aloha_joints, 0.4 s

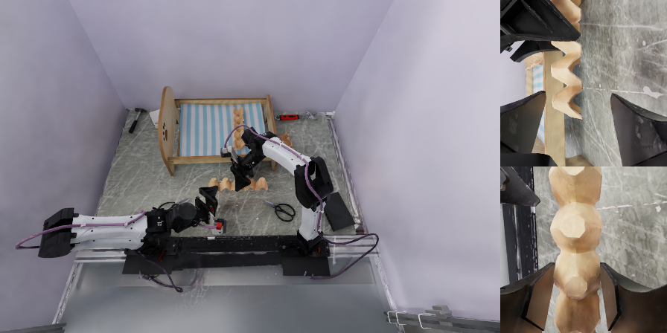R joints 34 109 85 -60 -49 -44, 228 -18 118, -36 67 -65, 89 3 -46, 51. L joints -75 47 16 8 -22 59, 158 60 137, 58 -73 -35, -50 2 -87, 76. Camera -193 -20 974, 51 -5 -86, 0 -100 6
[-1.311, 0.813, 0.283, 0.134, -0.389, 1.028, 0.87, 0.586, 1.899, 1.477, -1.043, -0.849, -0.771, 0.59]

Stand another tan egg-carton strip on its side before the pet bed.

[-1.311, 0.813, 0.283, 0.134, -0.389, 1.028, 0.88, 0.607, 1.922, 1.460, -1.059, -0.884, -0.789, 0.55]
